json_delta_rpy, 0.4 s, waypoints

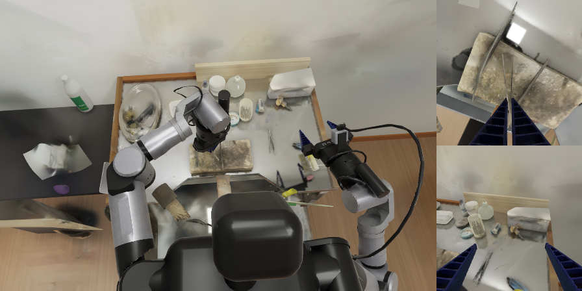R 439 -317 206, 94 25 -23, 26 -97 1, 103. L 436 38 87, 4 2 -100, 50 -87 0, 8. Camera 7 42 1067, 41 -3 -91, -7 -100 0

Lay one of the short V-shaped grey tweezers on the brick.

{"left": {"position": {"x": -9.7, "y": -61.0, "z": -2.3}, "rotation": {"roll": 0.1, "pitch": -0.3, "yaw": -23.1}, "grip": 0.00}}
